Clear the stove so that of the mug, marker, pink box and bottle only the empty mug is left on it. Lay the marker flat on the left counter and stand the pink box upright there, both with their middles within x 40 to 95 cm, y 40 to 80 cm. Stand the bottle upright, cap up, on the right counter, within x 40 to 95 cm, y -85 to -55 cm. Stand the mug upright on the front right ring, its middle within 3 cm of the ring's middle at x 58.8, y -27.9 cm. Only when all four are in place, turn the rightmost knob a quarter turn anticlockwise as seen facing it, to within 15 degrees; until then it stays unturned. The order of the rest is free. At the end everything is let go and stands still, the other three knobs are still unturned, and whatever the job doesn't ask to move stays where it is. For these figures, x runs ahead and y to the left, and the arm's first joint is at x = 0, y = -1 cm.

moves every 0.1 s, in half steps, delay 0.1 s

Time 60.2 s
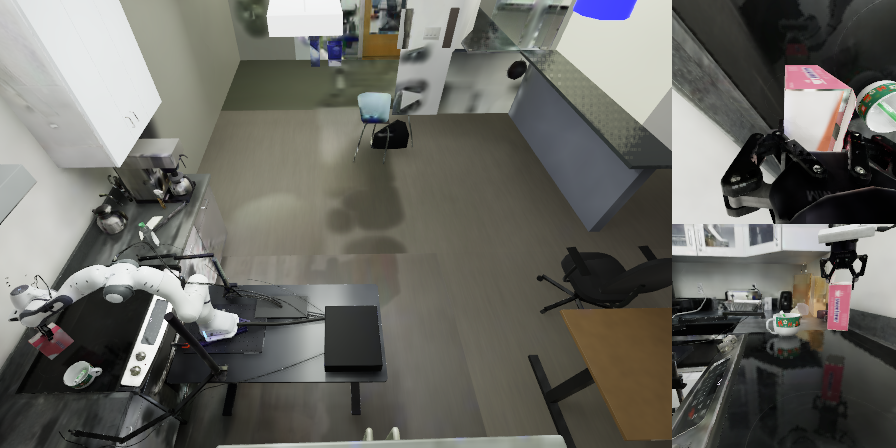C549 R129924422486597478589502454069e255837456

R509512324504452504490
R523516323504454501490
R531518326504456501490
R542520330504460498490
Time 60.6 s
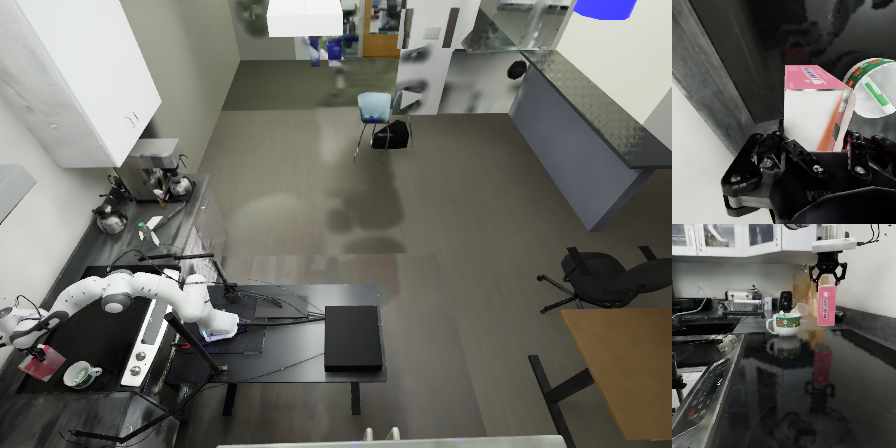C549 R133926394491597479597503474069e253843446

R550524332504462498490
R562528337503466497490
R568530340503470497490
R571534356503476497490
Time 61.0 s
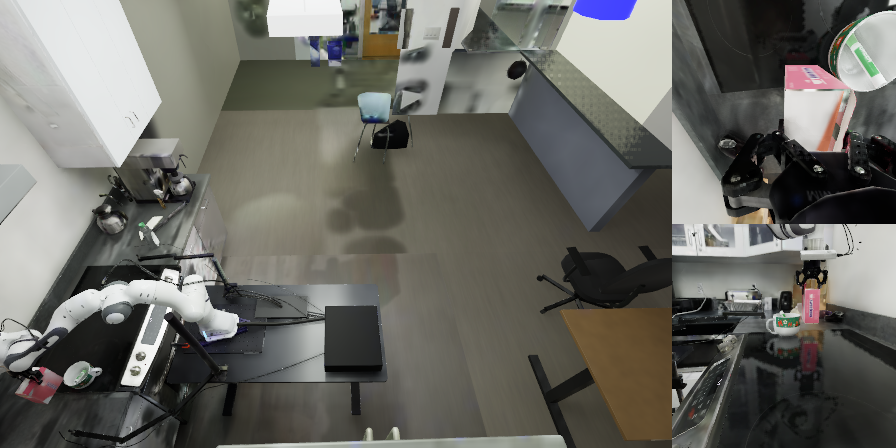C549 R143930368497598481600502491069e253849435

R570534369503480497490
R554538405501488496490
R535542437500492497490
R513542471
